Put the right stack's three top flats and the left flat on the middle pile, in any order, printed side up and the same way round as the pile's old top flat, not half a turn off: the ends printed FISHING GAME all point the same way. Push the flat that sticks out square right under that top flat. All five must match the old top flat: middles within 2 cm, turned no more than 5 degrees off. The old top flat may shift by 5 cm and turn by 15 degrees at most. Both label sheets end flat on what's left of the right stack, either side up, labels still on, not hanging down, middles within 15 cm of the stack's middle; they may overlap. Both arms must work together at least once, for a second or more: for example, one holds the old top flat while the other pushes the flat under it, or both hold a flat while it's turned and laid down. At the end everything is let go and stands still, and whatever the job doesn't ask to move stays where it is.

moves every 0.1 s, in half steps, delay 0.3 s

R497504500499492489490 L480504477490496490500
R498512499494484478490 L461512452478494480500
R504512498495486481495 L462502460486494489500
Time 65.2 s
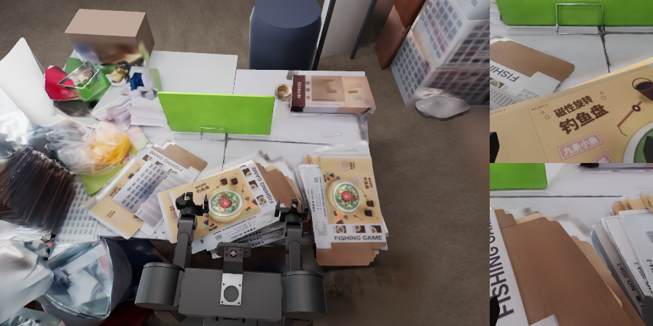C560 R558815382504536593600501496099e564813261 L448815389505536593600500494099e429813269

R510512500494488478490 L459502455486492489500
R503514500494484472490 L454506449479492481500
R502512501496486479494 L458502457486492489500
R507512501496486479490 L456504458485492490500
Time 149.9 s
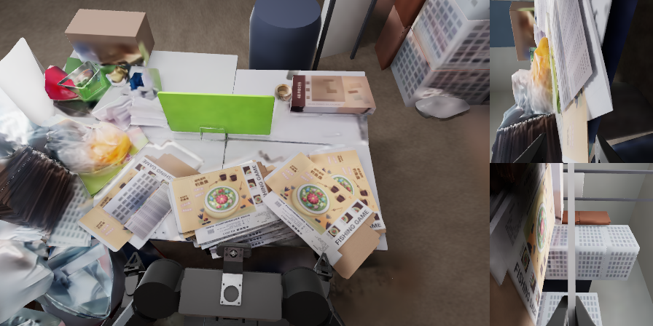C560 R591822325521501598499400501004e606776224 L382843327480524595505597477033e385776232

R466486534504478501497
R452494539502470501497
R460490532504476501497
R466488534504480501497
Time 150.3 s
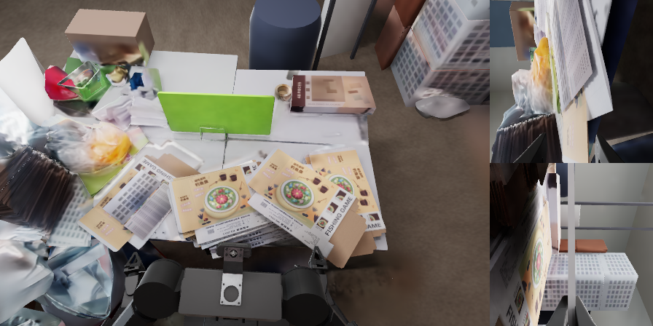C560 R583821331504500600499400500004e609777230 L382843327480524595505597477033e385776232

R452498539502470501497
R461492533504476501497
R467488535504480501497
R453498537502470501497
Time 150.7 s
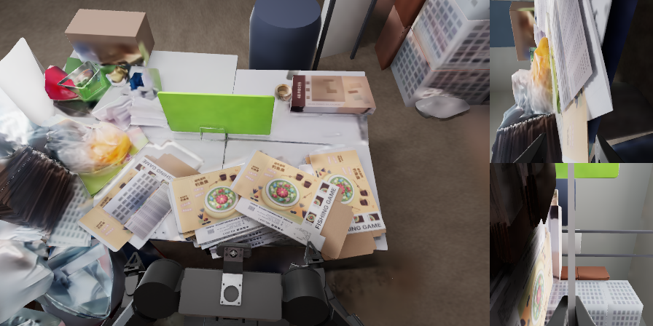C560 R574822337485501599500400501004e612778237 L382843327480524595505597477033e385776232

R463492532504478501497
R464490536504480501497
R450500537502470501497
R463494532503478502497
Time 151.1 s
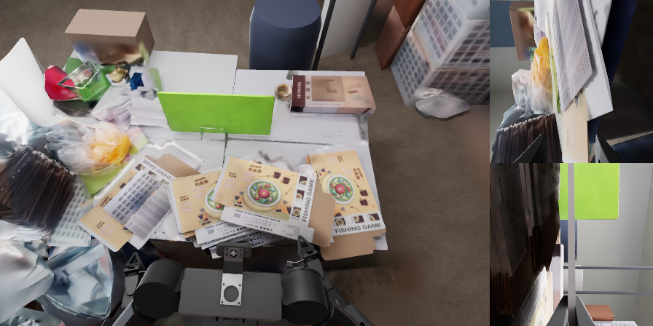C560 R566823343467501594499400501004e614780245 L382843327480524595505597477033e385776232

R467490535506480502497
R450500537502470501497
R463498534502480501497
R469490534505484504497
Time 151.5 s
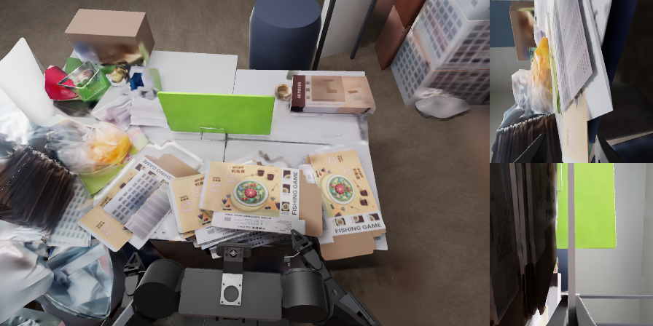C560 R559822350452500588500400500004e615782253 L382843327480524595505597477033e385776232

R461498528502478504497
R456498534502478504497
R469492524503490505497
R469494517502492507497
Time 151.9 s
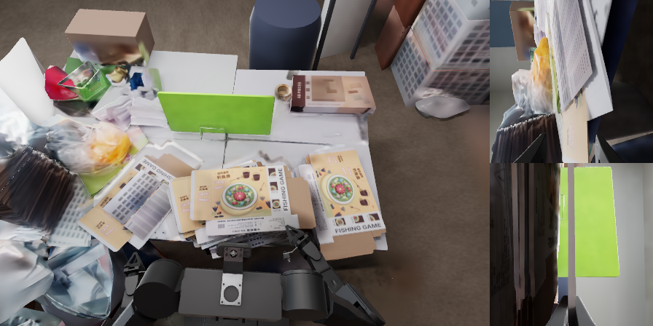C560 R552824355435502576498400500004e615784262 L382843327480524595505597477033e385776232

R466498511501488506497
R465496519502490507497
R471490518503492505497
R472492513502492507497
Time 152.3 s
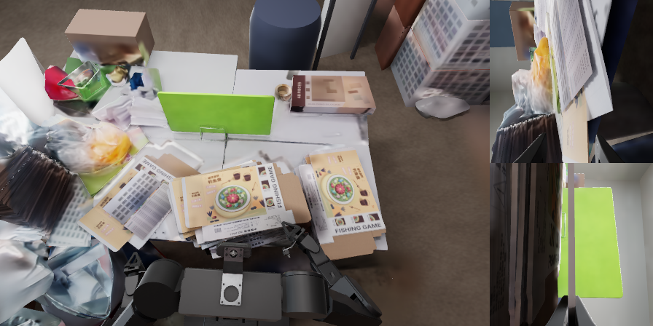C560 R548824359428502569498400500004e614785269 L382843327480524595505597477033e385776232

R471492511501492506497
R472492513502494507497
R470490512503492505497
R474492510502496507497
